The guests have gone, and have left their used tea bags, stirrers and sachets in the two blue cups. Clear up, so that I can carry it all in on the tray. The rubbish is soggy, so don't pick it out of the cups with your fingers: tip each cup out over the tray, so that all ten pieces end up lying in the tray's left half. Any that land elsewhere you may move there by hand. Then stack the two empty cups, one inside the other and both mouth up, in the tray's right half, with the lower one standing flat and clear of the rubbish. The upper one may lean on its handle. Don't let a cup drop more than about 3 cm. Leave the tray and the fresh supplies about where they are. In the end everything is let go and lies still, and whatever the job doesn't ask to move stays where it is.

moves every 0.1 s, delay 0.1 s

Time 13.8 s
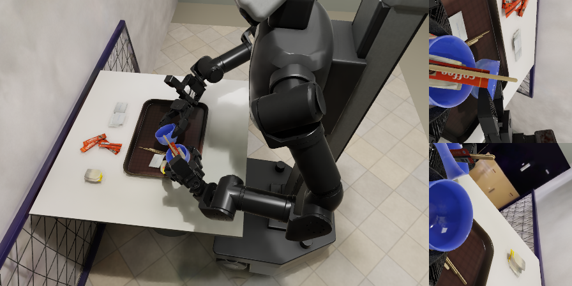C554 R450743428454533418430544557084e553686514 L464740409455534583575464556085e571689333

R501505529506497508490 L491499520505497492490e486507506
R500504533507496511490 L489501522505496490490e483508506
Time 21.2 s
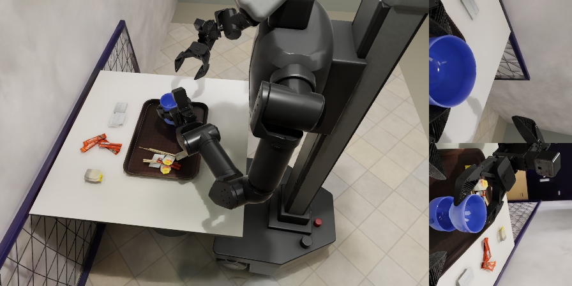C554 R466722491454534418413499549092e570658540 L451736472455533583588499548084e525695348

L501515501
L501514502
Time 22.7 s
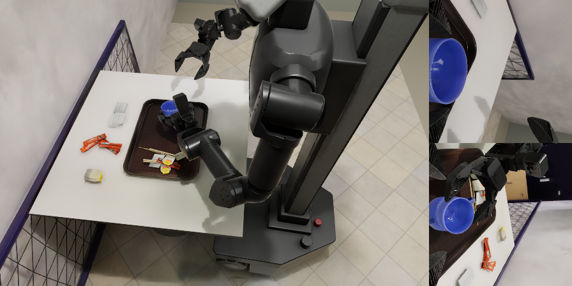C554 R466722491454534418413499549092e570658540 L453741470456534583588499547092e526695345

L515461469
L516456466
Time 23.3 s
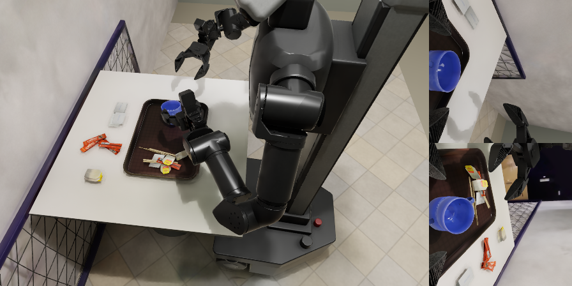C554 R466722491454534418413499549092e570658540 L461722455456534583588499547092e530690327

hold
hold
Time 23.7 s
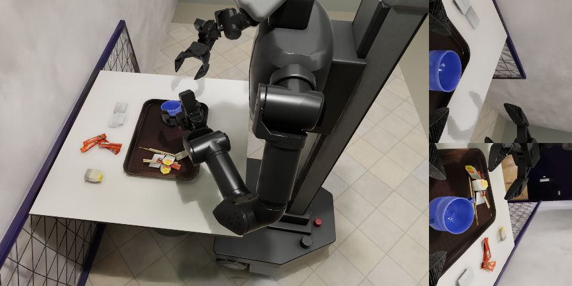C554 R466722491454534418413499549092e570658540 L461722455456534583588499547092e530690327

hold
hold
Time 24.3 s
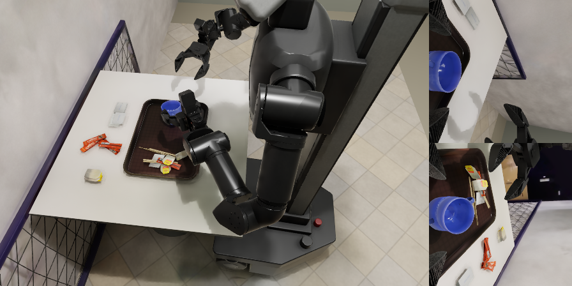C554 R466722491454534418413499549092e570658540 L461722455456534583588499547092e530690327

hold
hold
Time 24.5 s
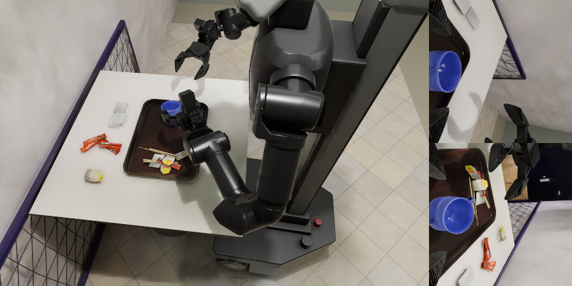C554 R466722491454534418413499549092e570658540 L461722455456534583588499547092e530690327

done
